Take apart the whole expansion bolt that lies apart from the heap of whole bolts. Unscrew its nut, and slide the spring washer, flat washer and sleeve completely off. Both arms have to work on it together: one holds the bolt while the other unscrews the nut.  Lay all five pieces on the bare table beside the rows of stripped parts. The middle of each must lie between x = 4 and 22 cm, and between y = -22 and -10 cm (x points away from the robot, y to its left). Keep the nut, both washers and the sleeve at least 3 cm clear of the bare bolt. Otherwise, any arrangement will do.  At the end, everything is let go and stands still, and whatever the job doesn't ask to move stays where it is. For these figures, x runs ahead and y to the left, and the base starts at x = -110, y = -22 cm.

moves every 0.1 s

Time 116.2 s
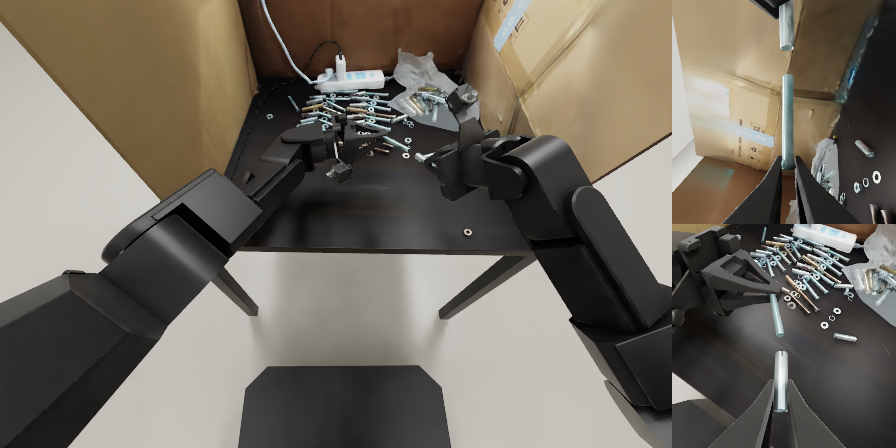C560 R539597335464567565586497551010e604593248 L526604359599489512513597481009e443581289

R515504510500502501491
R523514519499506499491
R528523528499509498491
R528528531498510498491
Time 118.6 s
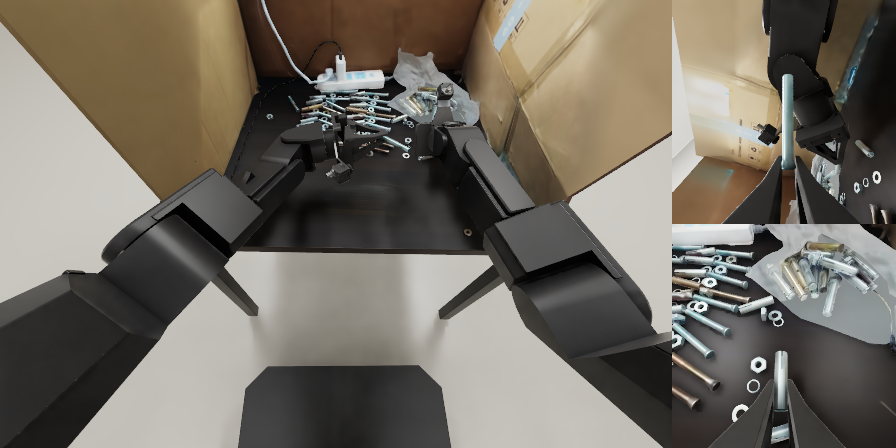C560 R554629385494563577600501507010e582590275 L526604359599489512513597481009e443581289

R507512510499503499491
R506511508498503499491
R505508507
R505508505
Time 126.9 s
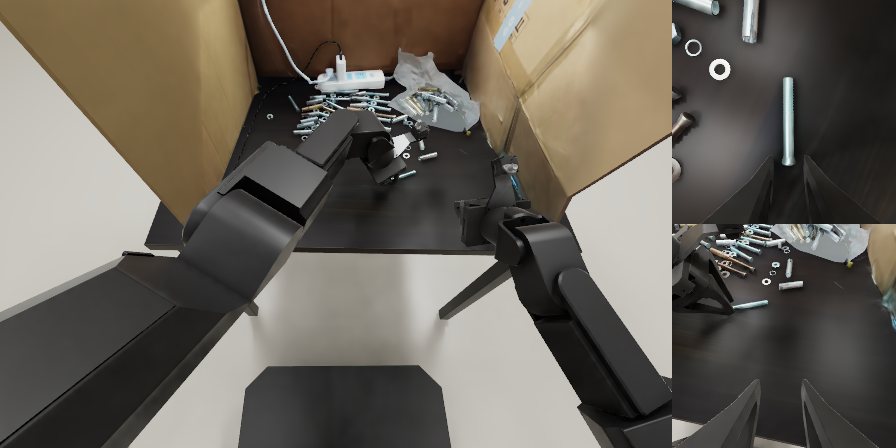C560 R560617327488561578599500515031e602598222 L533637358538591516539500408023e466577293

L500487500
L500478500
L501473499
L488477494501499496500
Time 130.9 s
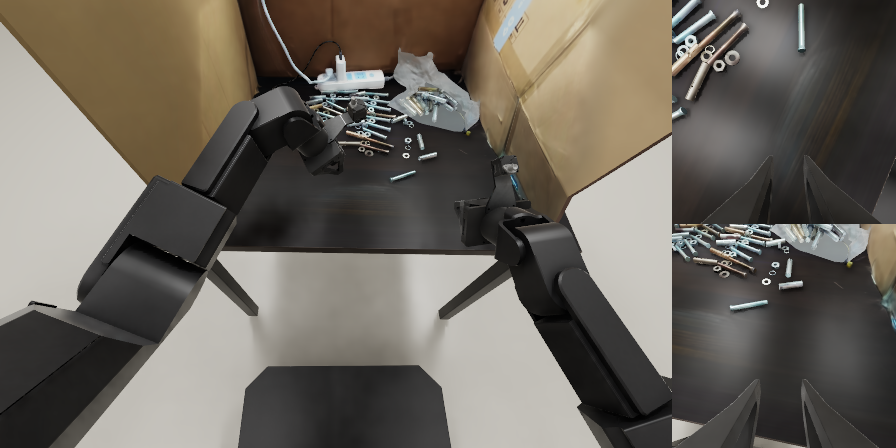C560 R560617327488561578599500515031e602598222 L502618350542589519539501408023e435587281

done
